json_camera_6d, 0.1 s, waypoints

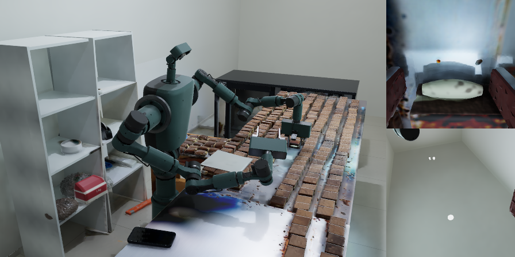R 331 9 1595, 18 -67 72, -98 -11 15, 81. L 560 95 2006, 3 91 42, -90 -16 42, 54. Base. Camera 800, 0 -94 -34
{"right": {"position": [0.331, 0.009, 1.595], "rotation": [0.022, 0.734, 0.679, -0.983, -0.107, 0.148], "gripper": 0.081}, "left": {"position": [0.560, 0.095, 2.006], "rotation": [-0.444, 0.389, -0.807, -0.896, -0.158, 0.416], "gripper": 0.054}, "base": [0.000, 0.000, 0.000]}

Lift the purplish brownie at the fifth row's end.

{"right": {"position": [0.331, 0.009, 1.595], "rotation": [0.016, 0.737, 0.676, -0.983, -0.113, 0.146], "gripper": 0.079}, "left": {"position": [0.554, 0.092, 2.014], "rotation": [-0.436, 0.392, -0.810, -0.899, -0.148, 0.412], "gripper": 0.068}, "base": [0.000, 0.000, 0.000]}
